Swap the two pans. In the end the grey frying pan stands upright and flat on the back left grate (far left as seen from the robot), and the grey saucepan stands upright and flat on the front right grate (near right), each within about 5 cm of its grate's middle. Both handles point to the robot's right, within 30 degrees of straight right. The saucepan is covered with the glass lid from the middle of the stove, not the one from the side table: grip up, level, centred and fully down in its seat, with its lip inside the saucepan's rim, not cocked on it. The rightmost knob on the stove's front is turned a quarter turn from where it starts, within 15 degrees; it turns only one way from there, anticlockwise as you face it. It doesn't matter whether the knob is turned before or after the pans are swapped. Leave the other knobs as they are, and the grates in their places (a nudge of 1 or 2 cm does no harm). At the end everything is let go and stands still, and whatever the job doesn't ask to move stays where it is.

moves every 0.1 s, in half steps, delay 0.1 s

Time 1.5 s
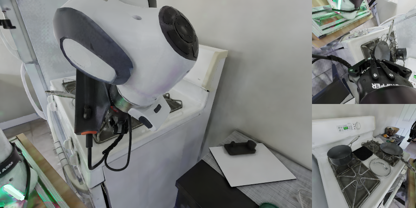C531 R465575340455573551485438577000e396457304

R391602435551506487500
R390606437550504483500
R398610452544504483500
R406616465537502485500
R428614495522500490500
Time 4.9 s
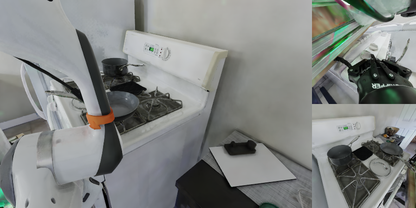C531 R430613339463551577480414547000e432466321

R470506528
R472508529
R472508529
R475510525
R477512520
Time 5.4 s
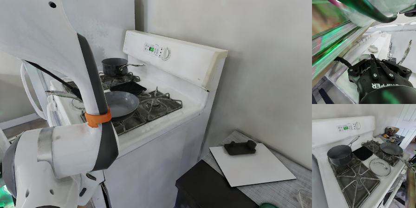C531 R427615343463551577480414547000e432466323

R480510515
R482510511
R485508506
R486508504
R489508503e506506519
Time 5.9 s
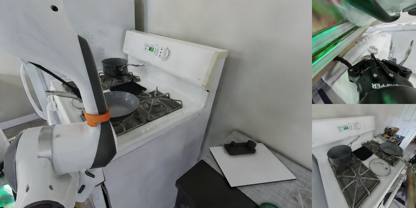C531 R425615345463551578480414547000e432467323

R489508503
R489508501
R492506498
R496502494
R499500496
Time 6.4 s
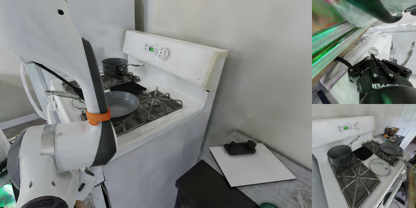C531 R424616346462552577480414547000e433467326

hold
hold
hold
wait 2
R498482499
R495468496
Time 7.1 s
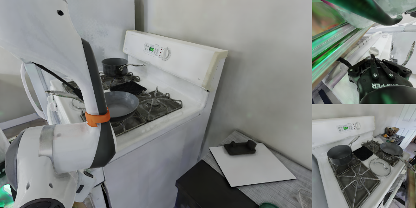C531 R424616345463552577480415548000e432467325

R513462475
R533458456
R554464444
R566470435
R559476443
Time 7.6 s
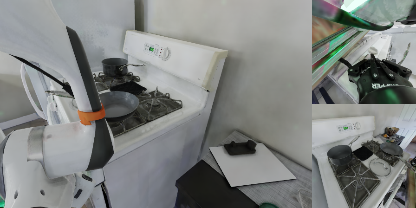C531 R427613339463553576477415548000e429465321

R547480452502500507500
R525486468501500509500
R511490478501498511500
R502492486499498510500
R501492490499498510500
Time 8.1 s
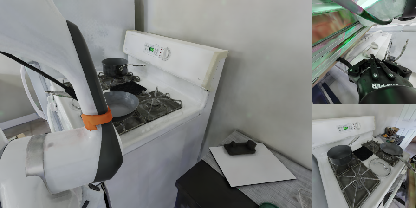C531 R434611333464553577476415548000e430465320

R501490492501500509500
R502490492501500509500
R502492492500500506500
R504496493
R503498499
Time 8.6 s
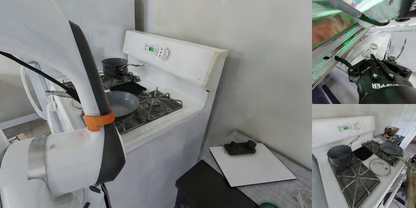C531 R434610332462552577479415548000e431466320

hold
hold
hold
hold
hold
hold
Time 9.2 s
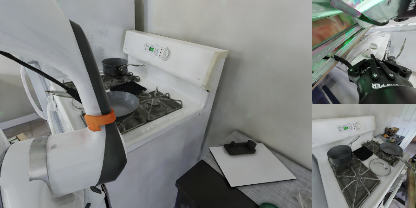C531 R434610332462552577480414548000e431466320

hold
hold
R505488491
R510478482
R531444464497502501500
R552410450496504501500
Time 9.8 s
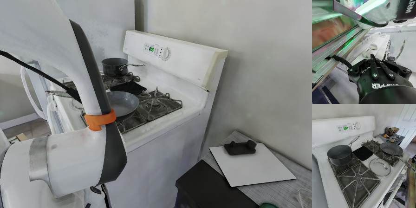C531 R433609330460552576480415548000e429465318

R594388470485506501500
R626376500472506501500
R646374535463504505500
R653378554458502507500
R642388574450496505500
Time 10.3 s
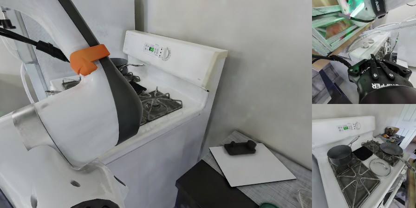C531 R451593324458561567486422562000e411459308

R629398582444488503500
R588414611435478491540
R553428633432468482540
R501452652437464467540
R463470658445462457540
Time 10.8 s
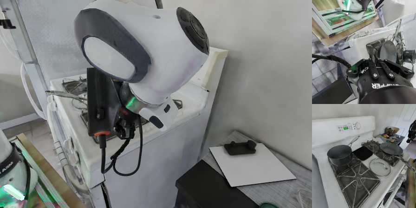C531 R471575342454582533475452584015e400457307

R430486654454462449531
R411496650461462447522
R402504645466464444514
R401506642468464443506
R401508640470466444500
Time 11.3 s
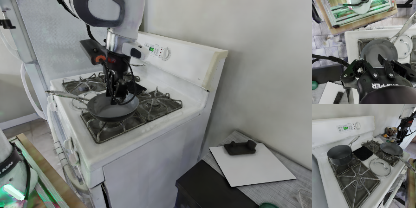C531 R460572371479598494446494584050e389457307

R405508641470466444500
R409508641472470444500
R416510641473472447500
R437510622480478460500
R453512598484484472500
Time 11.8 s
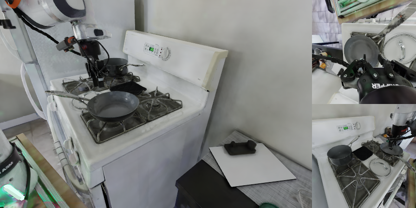C531 R442571396520595475436533569051e385457313

R474512559487490487500
R490508530491496497500
R496506513493498502500
R494502506
R492502504
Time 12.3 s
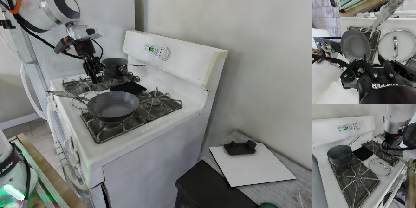C531 R439572406531591471436542565051e388457322

R493502502
R493504502
R493504502
R495502503
hold
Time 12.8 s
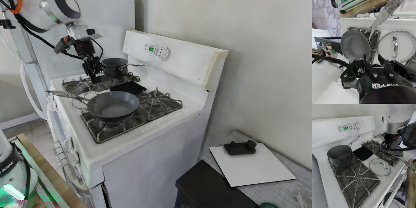C531 R438573406530590470436543564051e389457323

hold
hold
hold
hold
hold
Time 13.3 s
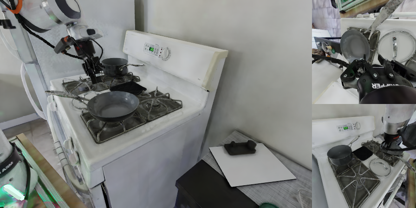C531 R438573406530590470436543564051e389457324

hold
R504512495
R508524490
R515552480
R522578471
R525590470
R525590470
R518570478507504498500
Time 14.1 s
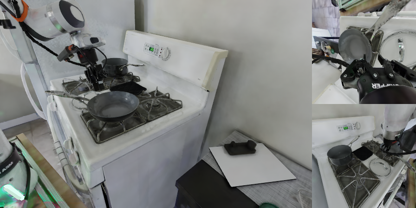C531 R441581402530590468434544561051e392457326

R511548487507506498500
R506528494507506498500
R503516499507504498500
R502510501507504498460
R500510500507504498460
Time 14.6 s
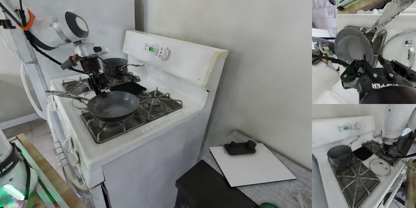C531 R443588400529590468434543562050e394457329

R501510498507504498460
R501510498507504498461
R501508498505502497470
R501504496503502497479
R499500497503500499488
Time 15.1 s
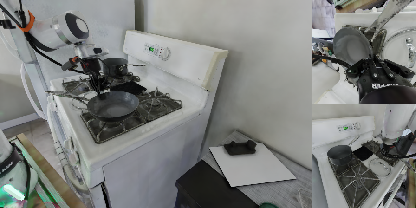C531 R443589400529591469435542564011e394457329

R496500499503500499492
R496500499503500499492
R496500499501500498492
hold
hold
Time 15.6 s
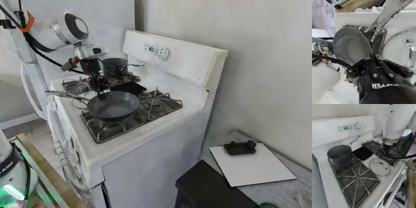C531 R443589400530591470436543564009e394457329

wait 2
R498488499
R498478499
R498446499
R500416500
R498402499
R498396499
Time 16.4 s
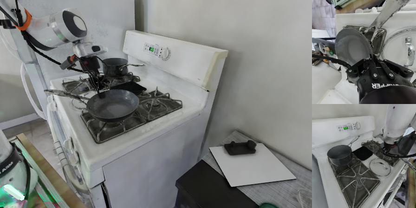C531 R443586400531591471437542566008e392457326

R500414500495496503492
R499436502495494503492
R499454502494494504492
R497464501494494504492
R497468501494496504492
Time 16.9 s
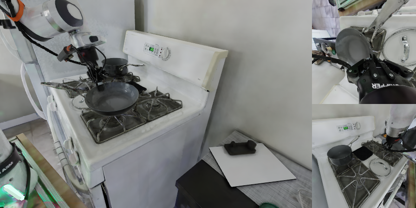C531 R443578400531591472438542566008e388456321

R499468502494496504492
R499470502494496504492
R502476501495498503492
R503486499
R503498497
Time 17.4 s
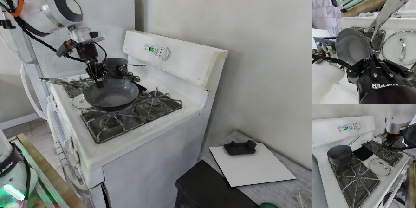C531 R443574400530591471436542564008e387456320

R501504496
R501506498
R500506500
R498506499
R498506499
R488506504500494500492
R479506512500488500492
R449504527500470500492
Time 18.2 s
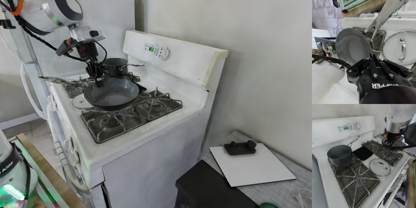C531 R442574400530591470435542563008e387456320

R424504540500454500492
R393504557503434499492
R373502566505420497492
R369498566505412497492
R374496564506406496492
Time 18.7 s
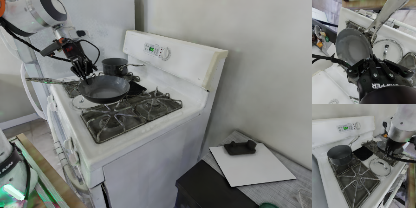C531 R425575410536591480417541538008e386457319

R387494562506404496492
R399492564506404496492
R411492565506404496492
R416492569506402496492
R423494574508402496492
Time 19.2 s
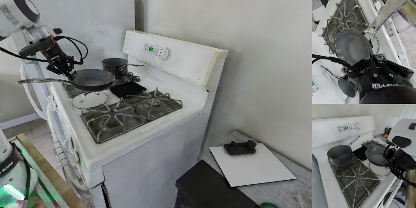C531 R402575422540592504409540485008e383457315

R426494577508402496492
R433500581507402498492
R435504588507402498492
R452540577504420499492
R464574566504438501492
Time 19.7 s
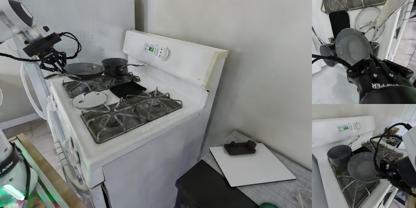C531 R389575435531591527434541437008e385457317

R477582545504462501492
R483576532503478505492
R486550525504490506492
R484526524508496507492
R481514519508498507492
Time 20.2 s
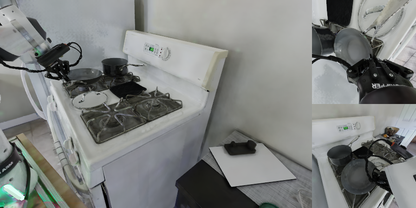C531 R387587440527591532450541424009e389457329

R479512512508500509492
R478512510506500508492
R478512510506500508492
R478512510506500508492
R478512510506500508492
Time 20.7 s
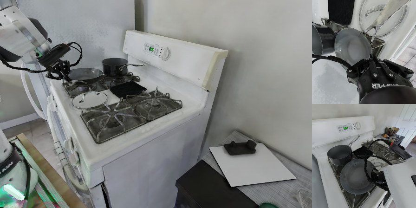C531 R387587441527590533451542424008e389458331

R479512508504500508492
R484510503502500507492
R489508501
R494506498
R497506497
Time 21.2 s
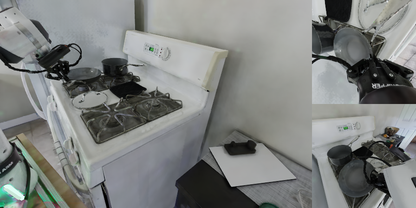C531 R385588442524590535449543425009e389458332

R497504495
R497504495
R497504495
R499504496
R499504496
R499504496
R499504496
R499504496
R499502496
R501502496
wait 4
R501502496500500500534
R501502496500500500534
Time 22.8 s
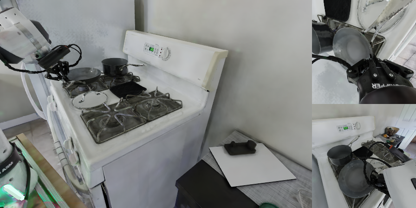C531 R385588442524591535449542425009e389458333

R501502496500500500533
R501494503501500498524
R502486507503500499516
R503484509503500499508
R503484509
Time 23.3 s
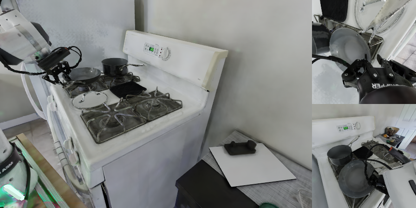C531 R384590441523591533448541425042e390458333

R504486508
R504488506
R504492501
R504496499
hold
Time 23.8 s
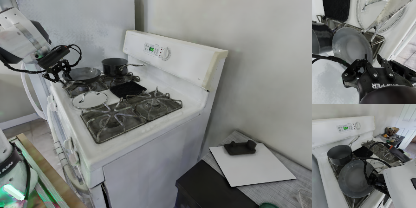C531 R384588442523591535448542425042e389458332

R503502497
R501490492
R496478486
R491438476499504497500
R488402465499508497500
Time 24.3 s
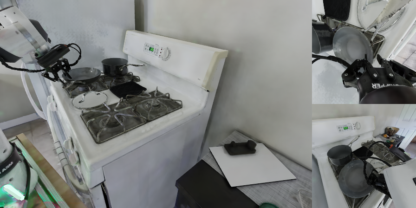C531 R384587442523591534448541425042e389458330

R513370475498528499500
R537348489496546501500
R563352512494564504500
R573364533491574510500
R579394547491584514500
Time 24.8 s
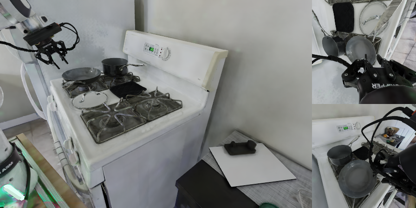C531 R387563440528592526432538438042e385457316

R582420558491590516500
R582446565492592516500
R580464571492592518500
R581478575494594519500
R581486575496596520500
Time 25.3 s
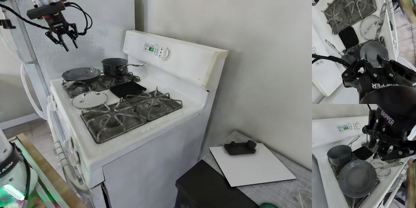C531 R401546446528596508407529479042e387457324

R581494575498596518500
R581500575500596519500
R581508573501596517500
R584514572503596518500
R584528572505596516500
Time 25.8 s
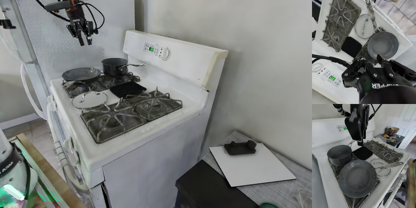C531 R415543456517598496407518533042e396460340

R586538570506596515500
R585554568506596513500
R586568566506596513500
R584586565509594511500
R585602568512592508500
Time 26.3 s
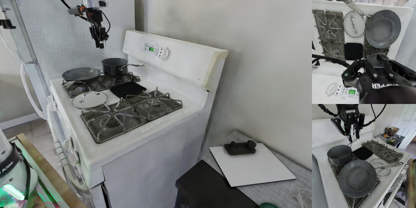C531 R428549466505600495437507578042e403465351

R572596557511576506500
R558584547507560504500
R537554533504540501500
R525530525502526501500
R517516518503518499500
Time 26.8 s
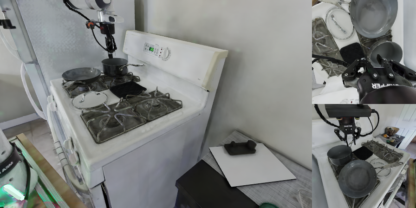C531 R438562473500600499468501595042e409470359

R516512514501514498500
R515514511501512498500
R516516509500512500500
R514516509500508500500
R512514508
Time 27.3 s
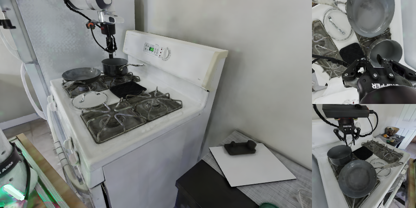C531 R438562474500600500473500596042e409470359

R509508505
R505502504
hold
hold
R501498498
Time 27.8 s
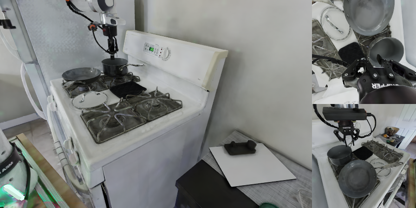C531 R440564475499600500475500597042e410472361

R499500496
R499500496
R499500496
R499500496
R499500496
R499500496
R499500496
R499500496
R497500495
R497500495
R497500495
R497500495
R503512499
R508522501
R513552504
